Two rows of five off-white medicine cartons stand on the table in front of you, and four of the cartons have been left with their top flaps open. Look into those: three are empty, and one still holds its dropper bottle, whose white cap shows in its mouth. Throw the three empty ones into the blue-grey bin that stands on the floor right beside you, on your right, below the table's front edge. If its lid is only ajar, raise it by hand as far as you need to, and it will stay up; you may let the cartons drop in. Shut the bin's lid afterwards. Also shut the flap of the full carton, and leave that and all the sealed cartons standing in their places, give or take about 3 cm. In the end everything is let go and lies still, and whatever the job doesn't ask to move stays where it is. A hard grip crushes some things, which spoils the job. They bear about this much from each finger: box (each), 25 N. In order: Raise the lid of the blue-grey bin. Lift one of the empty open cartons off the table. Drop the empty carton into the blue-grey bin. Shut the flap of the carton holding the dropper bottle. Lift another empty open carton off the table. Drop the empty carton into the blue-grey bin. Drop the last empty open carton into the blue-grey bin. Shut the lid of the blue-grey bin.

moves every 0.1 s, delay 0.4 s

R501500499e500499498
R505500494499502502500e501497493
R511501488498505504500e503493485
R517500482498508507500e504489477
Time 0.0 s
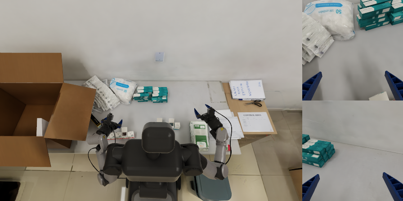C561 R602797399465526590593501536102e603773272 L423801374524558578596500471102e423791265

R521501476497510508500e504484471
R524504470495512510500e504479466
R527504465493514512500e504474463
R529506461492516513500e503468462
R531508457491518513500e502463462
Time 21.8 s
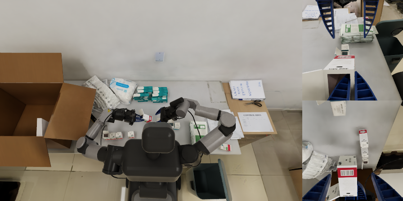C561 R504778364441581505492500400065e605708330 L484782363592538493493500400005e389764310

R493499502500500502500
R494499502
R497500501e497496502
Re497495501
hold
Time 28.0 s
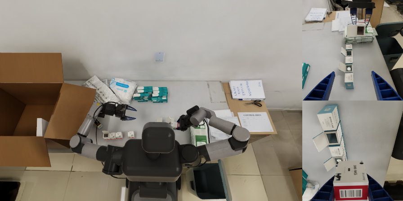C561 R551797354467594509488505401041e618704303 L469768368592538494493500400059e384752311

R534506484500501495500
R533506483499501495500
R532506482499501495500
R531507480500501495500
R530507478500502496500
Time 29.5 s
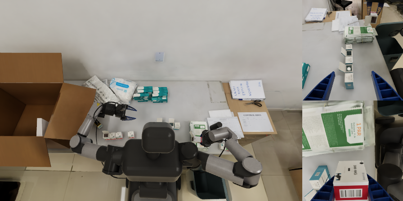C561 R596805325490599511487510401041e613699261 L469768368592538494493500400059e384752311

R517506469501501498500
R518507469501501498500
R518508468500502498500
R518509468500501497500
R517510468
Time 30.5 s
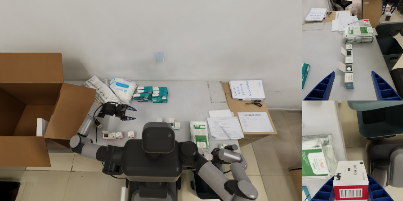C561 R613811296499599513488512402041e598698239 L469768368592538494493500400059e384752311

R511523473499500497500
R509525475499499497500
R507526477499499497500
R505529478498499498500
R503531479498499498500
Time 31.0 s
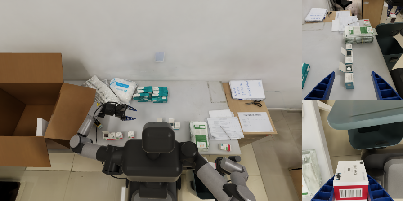C561 R621821280506599511489512401041e594702234 L469768368592538494493500400059e384752311

R503531482498498497500
R502531483498499497500
R499519491
R499517492500500499500
R502518491499499498500
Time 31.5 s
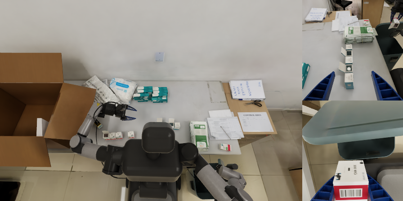C561 R624835268512599508493509401041e594710231 L469768368592538494493500400059e384752311

R500519489
R499513494499499500500
R500510494499499499500
R500510495
R499510494500500499500
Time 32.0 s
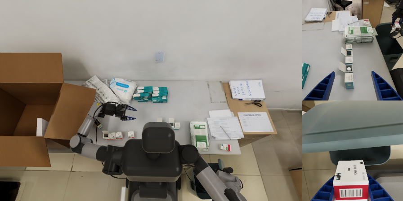C561 R625845263515599506494507400041e593718229 L469768368592538494493500400059e384752311

R499508496
R498507497
R500506497499499500500
R500506497
R499506497
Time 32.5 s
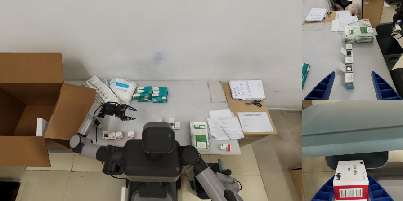C561 R626849260517598505495506400041e592722228 L469768368592538494493500400059e384752311

R498504498
R498502500
hold
hold
hold
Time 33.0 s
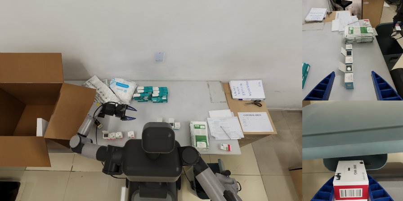C561 R626851259517598504496505400041e592725227 L469768368592538494493500400059e384752311

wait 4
R500499500500500499514
R500498500500500499514
R500495500500500500510
R502493500
R497486512500500501500
R491480525501501501500
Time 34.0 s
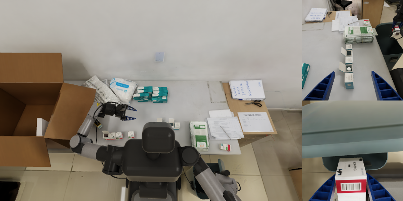C561 R626851259518598505496505400050e592725227 L469768368592538494493500400059e384752311

R486474538502501502510
R484470544503501503510
R484468547503500503511
R483468545502500502506
R483468546502500502509
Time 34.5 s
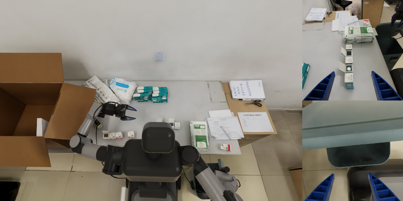C561 R622844267515599505493506400059e593721228 L469768368592538494493500400059e384752311

R483468546502500503506e518488518
R483469547503500503509e520489520
R483469546502500502506
R485472542502500502508
R487474539503499501505
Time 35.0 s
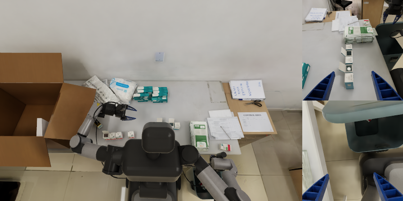C561 R613828290508599509489510401075e598716233 L469768368592538494493500400059e384752311

R487479533502499501507
R485483531502499501500
R483486529502499501505
R480488528502499502500
R478491527502498502500
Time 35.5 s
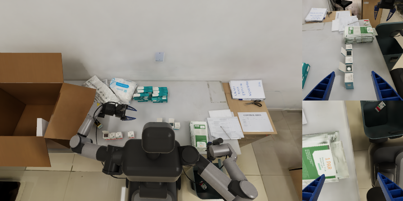C561 R605816310504599511487512402086e608714243 L469768368592538494493500400059e384752311

R476494526502498501500
R473497524502498502500
R472500521501497502500
R471502520501497502500
R470503519501497501500
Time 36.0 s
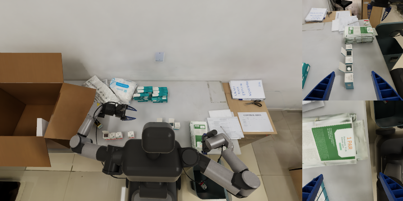C561 R595810323500599514486514402091e615714255 L469768368592538494493500400059e384752311

R470503518501497501500
R470503518502496501500
R470503518502497501500
R470503517501497501500
R470503517501496501500
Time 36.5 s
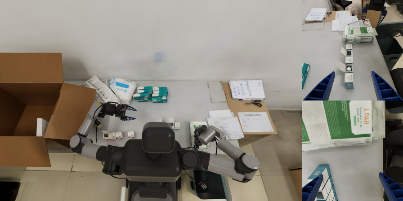C561 R581811334496599515488515402091e621712275 L469768368592538494493500400059e384752311

R471504517501497501500
R471504518501497501500
R471504518501496501500
R471504519502497502500
R470504519502497502500
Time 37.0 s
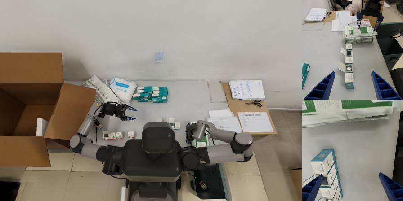C561 R567813343492598517491517402091e619705298 L469768368592538494493500400059e384752311

R470504518501497502500
R469503519501497502500
R469503519501498502500
R469503519501498502500
R469504519501497502500
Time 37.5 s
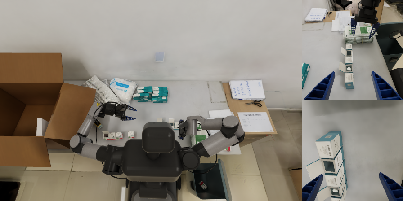C561 R551815353488597519494519402091e607700322 L469768368592538494493500400059e384752311

R469504519501497502500
R469503519501498502500
R469503519502498502500
R480502512
R483501509
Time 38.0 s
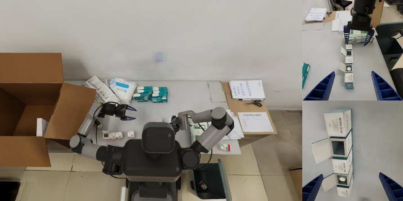C561 R537817363485597520497520402091e596701335 L469768368592538494493500400059e384752311

R482502510500499502500
R480501512
R488501508
R489500506
R490501506501499501500
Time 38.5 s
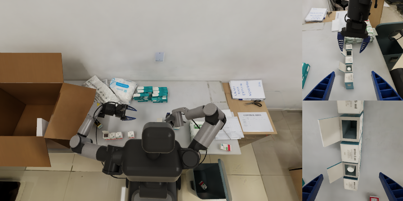C561 R526818370482596521499521402091e588703342 L469768368592538494493500400059e384752311

R490501506e498507503
R492501504
R492500503
R493500504501499501500
R493500505
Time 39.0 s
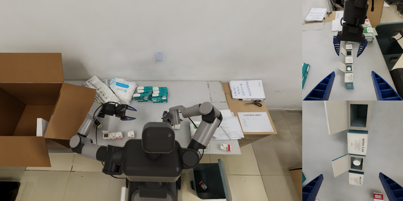C561 R522819373481596522499522402091e584704345 L469768368592538494493500400059e384752311

R494501503
R495500501
R497500500
R498499501
R498500501
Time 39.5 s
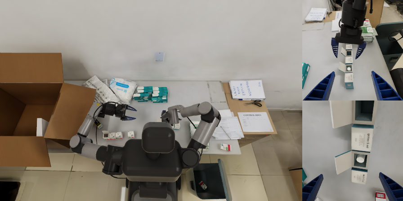C561 R519819375480595522500523403091e583706346 L469768368592538494493500400059e384752311

R498500501e503504500
R498499500
hold
hold
hold
R500503501
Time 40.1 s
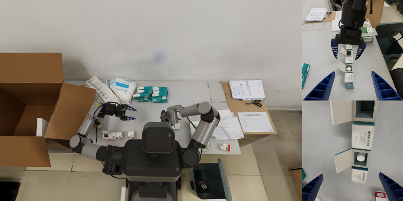C561 R518819375480595522500523403091e583707346 L469768368592538494493500400059e384752311

R499506501499500500500
R499507501
R499507500499501500500
R499508500
R499508500
R499508500498500500500e503511502
